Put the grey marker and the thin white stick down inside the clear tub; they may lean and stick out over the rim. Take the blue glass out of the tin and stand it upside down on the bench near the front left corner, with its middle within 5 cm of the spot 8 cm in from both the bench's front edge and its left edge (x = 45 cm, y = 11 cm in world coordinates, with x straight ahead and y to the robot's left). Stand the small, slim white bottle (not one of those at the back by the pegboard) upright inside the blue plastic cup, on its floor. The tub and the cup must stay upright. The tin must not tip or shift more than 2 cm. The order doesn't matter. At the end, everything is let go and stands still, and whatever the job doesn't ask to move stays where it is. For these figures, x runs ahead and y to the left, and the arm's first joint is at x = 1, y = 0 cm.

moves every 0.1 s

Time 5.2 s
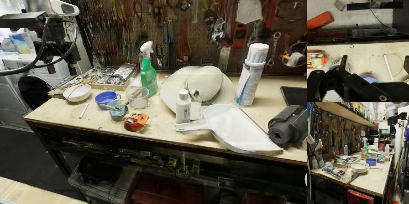C534 R422552368495599486405500532088e354465283

R494506512497497500486
R488511525494493501486
R483516536492490501487
R488512532493492501500
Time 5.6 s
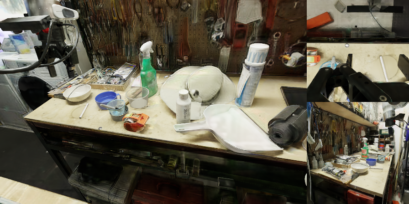C534 R418556373496598481403501526074e356464287

R490512535492492501485
R491512537492492502485
R488512541491491502486
R491508532492493502494
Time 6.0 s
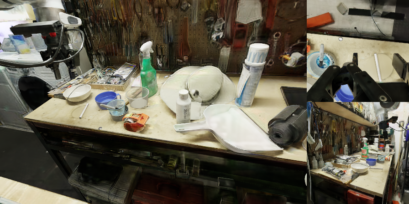C534 R414560382498597475402502518059e359464297

R489509534491492503486
R488509536491492503485
R487509538490491503487
R489507532492492503500
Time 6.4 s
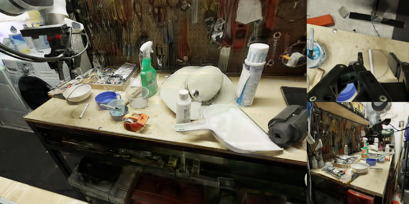C534 R409565392500594466400503509045e362465310

R491507530492493503486
R493505526493494503486
R494503523494495503488
R494501521495495502500
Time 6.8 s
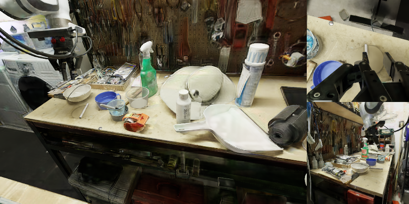C534 R407568399500592461400502503030e364468319

R495500518496496502500
R495499515496496502500
R496498513496497502500
R497498512496497502500
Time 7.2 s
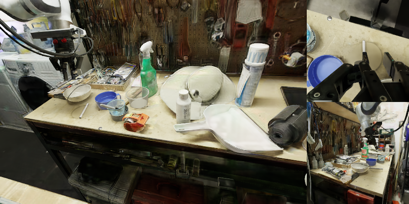C534 R405569403501591458400501500030e365469324

R497498511497497501500
R497499511497497501500
R498498508497497501500
R499496506498498501500
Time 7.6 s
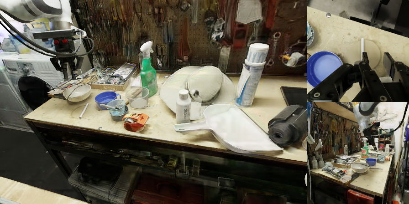C534 R404571405501590457400501498030e365470327

R501495504
R501494503
R501494502
R501494502
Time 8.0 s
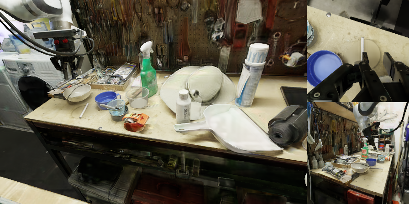C534 R404570405501590457400500497030e365471327

R501496502
R501498502
hold
hold
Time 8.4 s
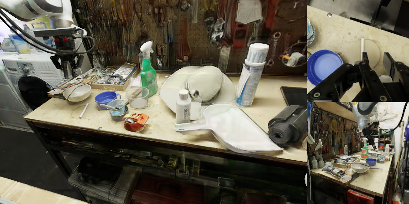C534 R404569406501590456400500497030e366471328

hold
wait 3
R501514500503500500500
R502529501507500500500
R504544503511500500500
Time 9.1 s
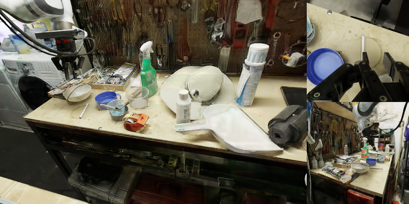C534 R405572407502591458400500496030e366471329

R503540500510500501500
R502543498511501501500
R502544499513501502500
R502549500514501502500
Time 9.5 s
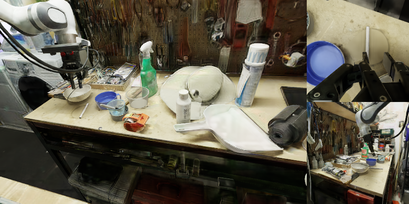C534 R406585408502594466400501496030e366471328

R500538498512501502500
R499536495509501501500
R498536494507501501500
R498538492506501501491
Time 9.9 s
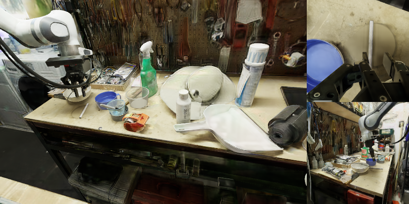C534 R407595407502596472400501495030e367471329

R498538491505501501491
R499531492504501501493
R499526493504501501500
R500521495504501501500
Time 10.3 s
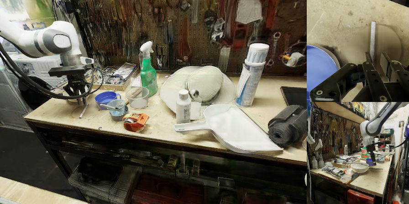C534 R407604405502596472400500495021e368473331

R500519495504501501500
R500517496504501501500
R499515496504501501500
R499512497503501501500
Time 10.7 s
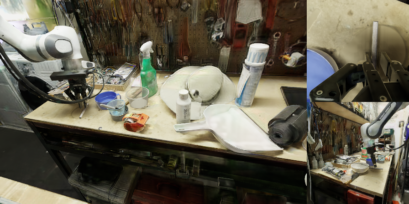C534 R407608404502596472400500495021e369474333

R499511497503501501500
R499512497504501501500
R499513497504501501500
R499512496504501501500
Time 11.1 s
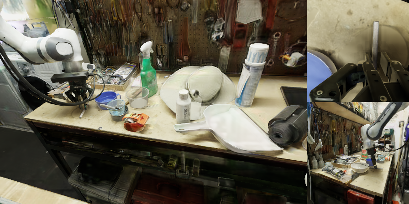C534 R407610404501596472400500495021e369474334

R499509497504501501500
R499506498504501501500
R499504498504501501500
R499504498504501501500
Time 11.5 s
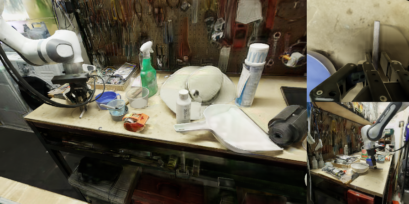C534 R407611404501596473400500495021e369474334

R499503497
R499502497
R499501497
R499501497
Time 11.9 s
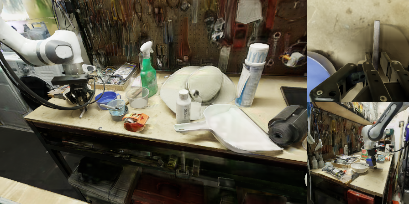C534 R407612404501597476400500496022e369474333

R499501497
R499501497
R499501497
R499501497
R499501497
R499501498
R499501498
R499501498
R499501498
R499501498
R499501498
R499501498
R499501498
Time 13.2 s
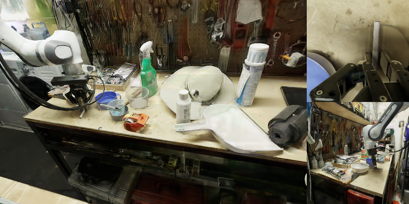C534 R407612403501597476400500496022e369473332

R499501498499500500479
R499501498499500500479
R500501498499500500481
R501501500499500500492
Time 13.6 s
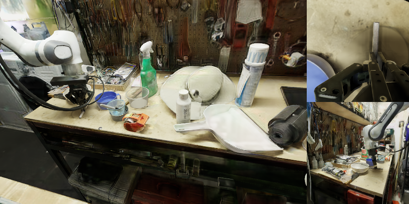C534 R406612403500597476400499496008e369473332

R501501500499500500493
R501501500499500500493
R501501500499500500493
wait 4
R501478500501503499493
R501454501502506498493
R514439503506512497493
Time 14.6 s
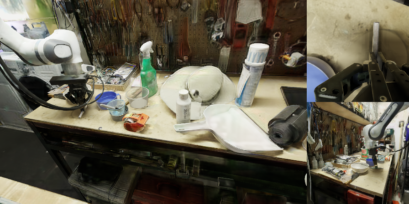C534 R407609402500597476400499498008e369472330

R526427508510517495493
R542428510513521494493
R552433510514523494493
R551446510513521495493
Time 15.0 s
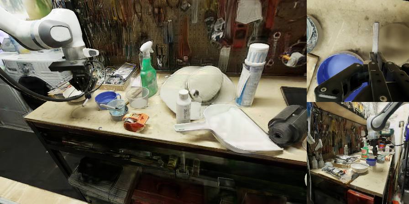C534 R420592403502599486401504516008e368469321

R547456511511519496493
R543463514510517497493
R530471515508513497493
R532475517508512497493
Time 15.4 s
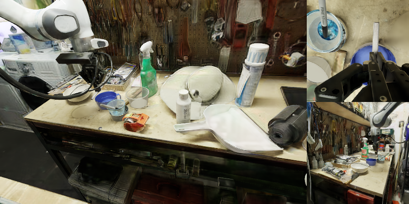C534 R432585403502600493405505530008e369468318

R536477518508512497493
R544477519509513496493
R538481519508511496493
R541484520509512496493
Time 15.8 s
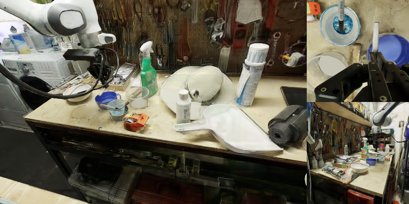C534 R442581403504600498408504539008e371469319

R544486521510514495493
R547487521510515495493
R551488521511517495493
R553488521511517494493
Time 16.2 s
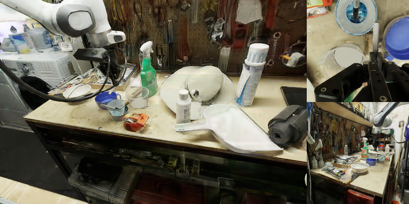C534 R454581405507600504414504551008e374470321

R552489522511517494493
R540489520509513495493
R536490520508511496493
R532490520508510496493
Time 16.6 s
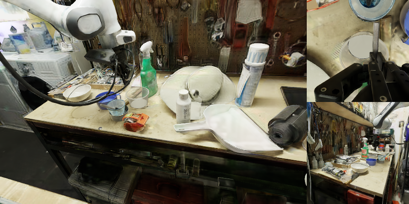C534 R465581406510599509421503561008e377472324

R531489520508510496493
R528489518507509496493
R525489517506508497493
R522488517506507497493
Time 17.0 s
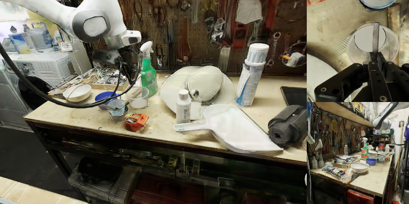C534 R471582407512598512425501566008e379473326

R520488517505506497493
R519487517505505497493
R518488516505505496493
R518488516505505496493
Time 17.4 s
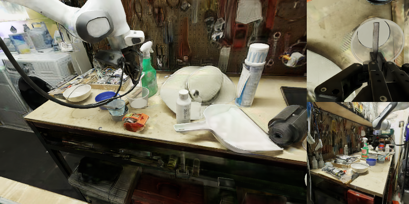C534 R475582408514598513427501568008e380474328

R515488515505505497493
R513487515505504497493
R511486515504503497493
R509486514504503497493
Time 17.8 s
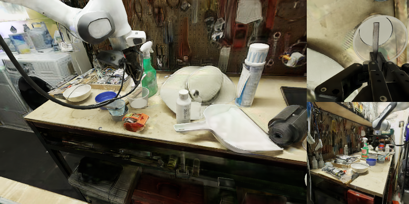C534 R476582408514598514428501569008e381475328

R508486514504503498493
R508487514504503498493
R506489512503502498493
R504493509
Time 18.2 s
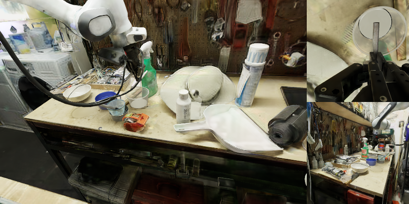C534 R478579410516597516430500571008e381475328

R501497506
R499500503
R498501501
hold
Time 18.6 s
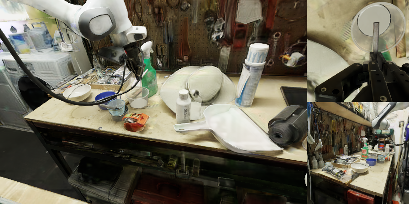C534 R478579412517597517430500571008e381475329

hold
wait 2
R502503502505500495493
R504507505510500490493
R503512505513500487493
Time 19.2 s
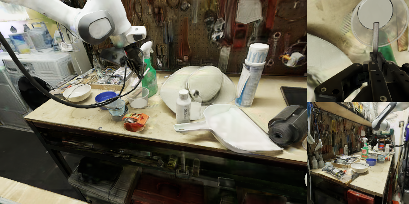C534 R481579414524595522431500572008e381475329

R499516503514499486493
R495524499512498488493
R494530496509497490493
R493539490505497494493
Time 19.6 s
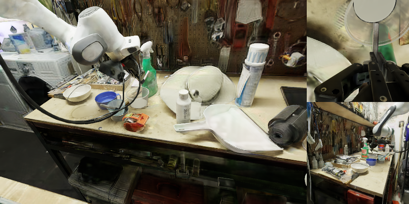C534 R481586416535587535431499573008e382476330

R493544487502497496493
R493542487500498498493
R494532489499498498493
R495523491499497498493
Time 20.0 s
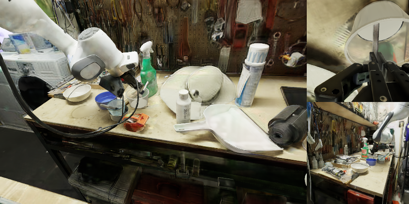C534 R479599414536586536432499573008e386479333

R496513494499497498493
R498507495499497499493
R498502495499497499516
R498500496499497499516
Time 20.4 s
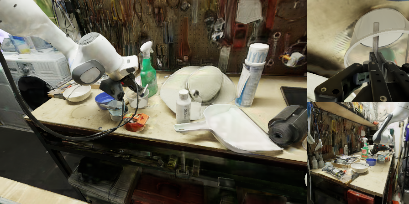C534 R478601413536586536431499573013e387480334

R499500496499497499516
R498499496499497499506
R498499496
R498499496
